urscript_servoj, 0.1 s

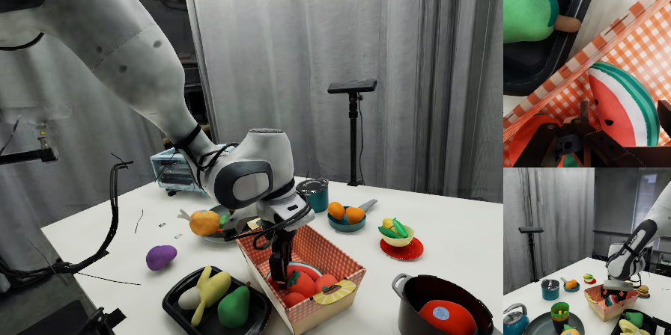R joints -14 31 -2 -123 3 153 44, 537 -152 33, -2 1 -100, 89 45 -1, 69. Camera 186 -465 464, 66 68 -31, 67 -72 -16
servoj([-0.2422, 0.5326, -0.0300, -2.1538, 0.0595, 2.6784, 0.7752])
rq_move(55)

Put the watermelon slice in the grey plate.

servoj([-0.2447, 0.5517, -0.0273, -2.1470, 0.0616, 2.7099, 0.7715])
rq_move(54)
